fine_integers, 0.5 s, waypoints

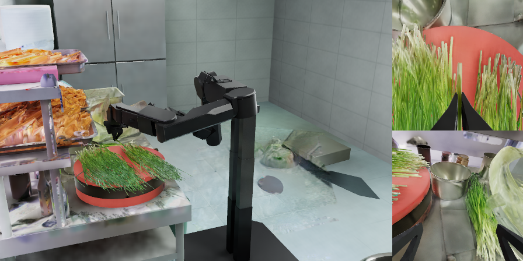R 465 -301 183, 95 -6 -30, -2 -99 15, 99. L 640 -92 209, 6 -33 -94, -99 -15 -1, 4. Base. Camera 921 1736 909, -34 -88 -34, -93 36 0
46469,-30136,18335,24263,1048,17810,9882,64036,-9229,20859,22033,-18889,3916,407,0,0,0

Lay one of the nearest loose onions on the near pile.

46477,-30138,18340,24260,1036,17809,9882,61342,-8359,20649,23327,-17454,3780,254,-23,9,3
